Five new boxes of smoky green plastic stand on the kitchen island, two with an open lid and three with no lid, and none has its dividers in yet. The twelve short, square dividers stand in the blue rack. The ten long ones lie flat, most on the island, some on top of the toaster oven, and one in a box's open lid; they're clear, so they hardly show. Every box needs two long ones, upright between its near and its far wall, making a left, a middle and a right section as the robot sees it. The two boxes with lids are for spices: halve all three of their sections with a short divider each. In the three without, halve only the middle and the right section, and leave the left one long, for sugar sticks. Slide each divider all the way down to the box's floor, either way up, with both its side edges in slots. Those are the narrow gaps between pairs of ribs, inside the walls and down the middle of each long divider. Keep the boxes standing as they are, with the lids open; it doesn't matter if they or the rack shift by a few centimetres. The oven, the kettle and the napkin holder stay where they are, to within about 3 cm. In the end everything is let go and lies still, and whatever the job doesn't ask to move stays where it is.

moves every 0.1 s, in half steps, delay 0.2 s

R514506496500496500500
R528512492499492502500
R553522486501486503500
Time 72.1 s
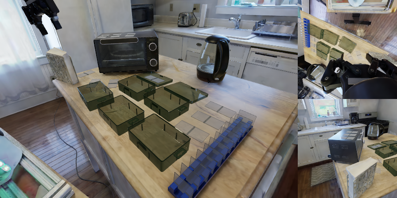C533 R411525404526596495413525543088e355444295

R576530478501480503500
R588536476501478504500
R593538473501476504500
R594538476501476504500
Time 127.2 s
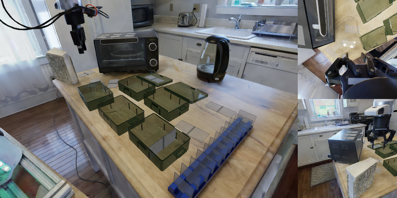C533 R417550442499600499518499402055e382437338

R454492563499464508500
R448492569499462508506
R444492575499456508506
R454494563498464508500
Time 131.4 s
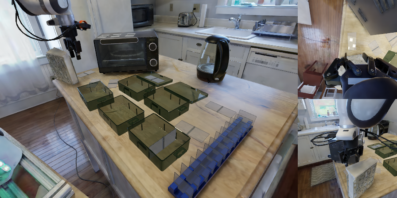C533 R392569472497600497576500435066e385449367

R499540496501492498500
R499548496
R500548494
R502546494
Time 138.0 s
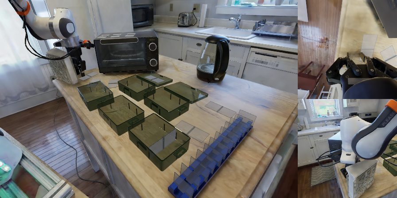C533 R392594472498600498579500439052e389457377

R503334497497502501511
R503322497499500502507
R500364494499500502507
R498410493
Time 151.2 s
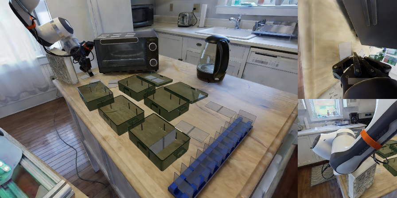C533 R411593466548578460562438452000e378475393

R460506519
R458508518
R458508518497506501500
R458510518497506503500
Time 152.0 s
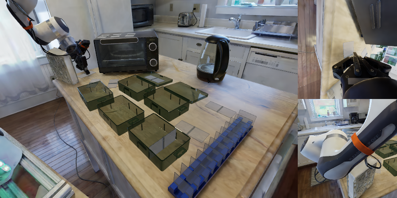C533 R404592473549578460561437452000e375480395

R483498494497504503500
R486488491497504503500
R489480488496504505500
R482474490504504514514
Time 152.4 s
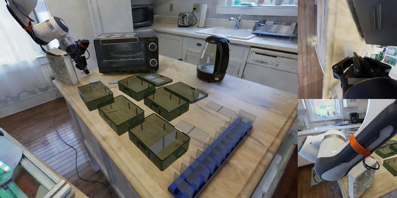C533 R403592473549578460561437452000e375480395

R474470490512504523510
R465470493522502535521
R458470488528500543513
R454470481531498548526
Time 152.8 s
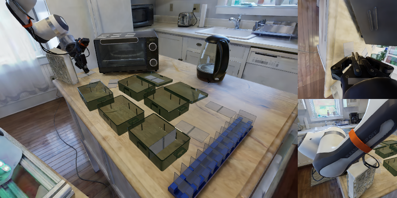C533 R402590476544582464564443448013e377477393

R451470476533496548517
R462476469522496536513
R462480467521496532521
R459484470519496531514
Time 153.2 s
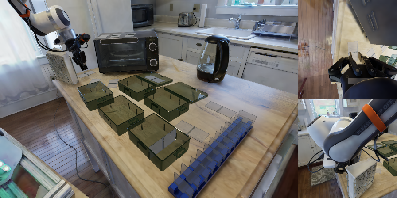C533 R398587478526594479573467440039e382467387

R458488474520496530513
R469488473514496523500
R473486474514496523513
R469486478515496524513
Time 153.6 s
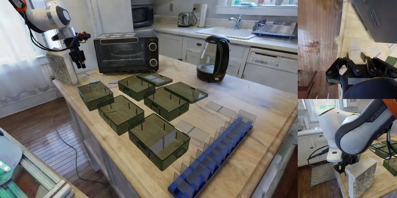C533 R394585478515598489576482438053e385461381

R469486479517496524509
R471486478515496524500
R476488477509496518500
R482490477505496512500
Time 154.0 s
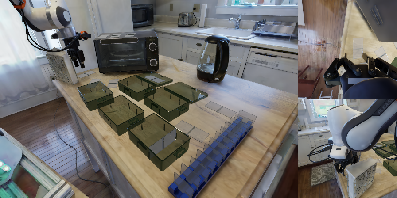C533 R391584478505600497578495437066e387458378

R484492478502496507500
R483494480503498505500
R485494482503498505500
R487494481
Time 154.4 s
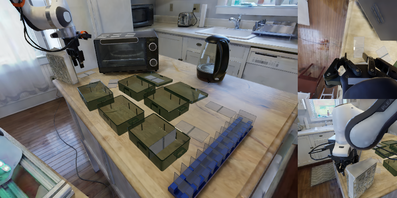C533 R391584478502600499578498438066e388456376

R490494484
R495494488
R498496493
hold
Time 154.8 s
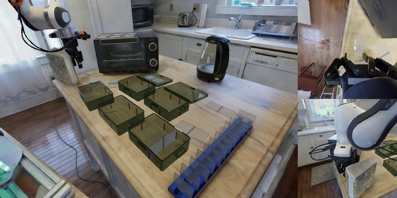C533 R389583476500600500579500438066e388455374

hold
R499502504
R499502504
R501502504
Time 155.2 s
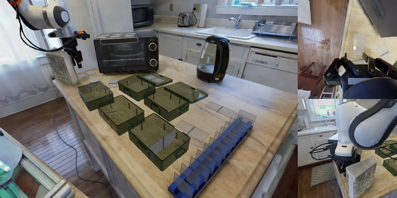C533 R389583475500600500579500438066e388454374

R501502504
R501502504
R501502504
R501502504
R501502504
R504508499
R508514496500498500500
R514522488
R519532479501494498500
R521538473501494498500
R524538470501492498500
R524540472501494496500
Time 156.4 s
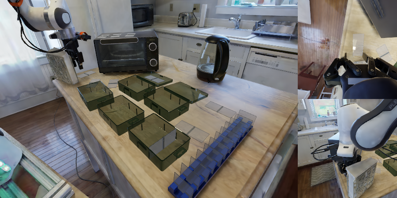C533 R391585473500600500580501439066e388455374

R520536477501494496500
R516530484501496496500
R512528489501496496500
R513526494499496496500
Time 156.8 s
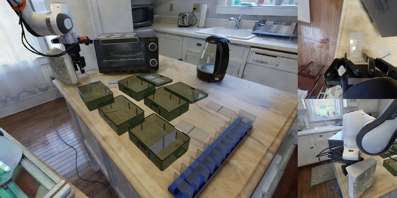C533 R393590470499600501581502441066e390455374

R512526495500496494500
R511524497500498494500
R511524497500498494500
R509526497500498494500
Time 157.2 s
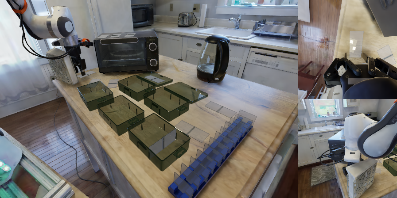C533 R393593470499600501581502441066e390456375

R509522499500498494500
R509516499500498494500
R509512499500498494500
R511508499500498494500
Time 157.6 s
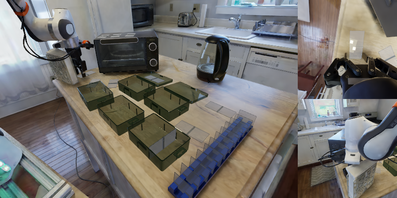C533 R393595469498600501581502441066e391457376

R511506499500498494500
R511506497500498494500
R507506498
R503506499
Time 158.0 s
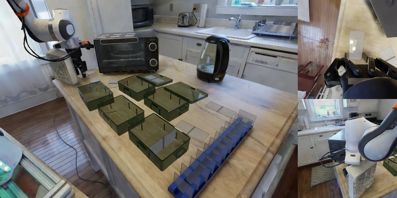C533 R394595469499600502582501442066e391457376

R498504499
hold
R500500500500502500474
R501498498500502500474
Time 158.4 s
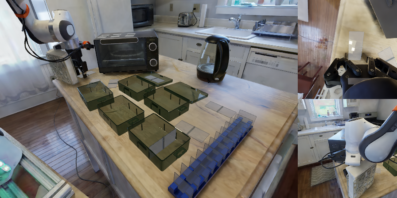C533 R394596469501600501582500443066e390457376

R503500497500502500478
R504504493498502499487
R504504493497500501490
R504504493497500501490
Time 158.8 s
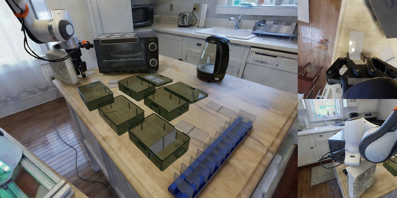C533 R394596470501600502581500442051e390457376

R504504493497500501490
R504504493
R504504493
R504504493
R504504493
R502504494
R502504494
R500504494
R500504494
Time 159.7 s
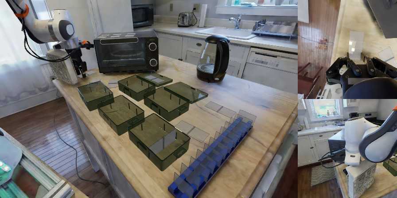C533 R394596470501600502581500442050e390457376

R500504494
R500504494
R500504494
R500504494
R500504494
R500504494
R499504496
R499504496
R499504496
R499492496
R499480496
R499446496
R497412495
R494376500
R486350504
R482340505
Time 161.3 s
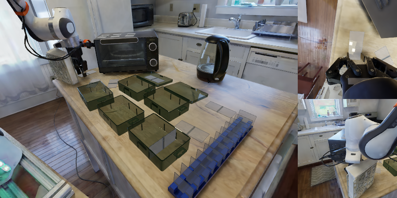C533 R397591469502600500581498441050e390454373

R480338504
R480344504
R480348504503496503490
R482352505
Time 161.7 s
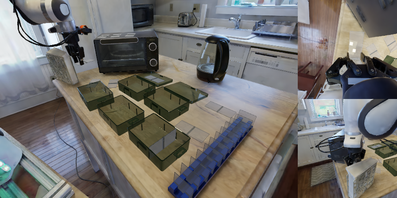C533 R397571469503600500580498441050e387448364

R480354504503496505490
R482368498503504505490
R485382495503514505490
R488410484503528505490
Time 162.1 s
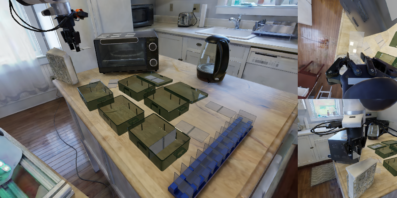C533 R397552468503600501580498440050e384443356

R491432476503540505490
R493450470503548505490
R495460465503552505490
R496466459503554505490
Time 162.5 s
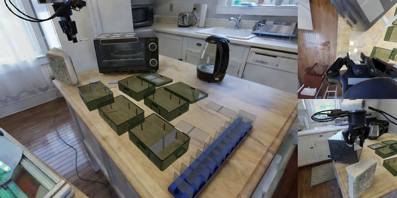C533 R398543465503600500569498427050e383441351

R498466455503556505490
R498464455503556505490
R496464455503556503490
R496468455503556503490
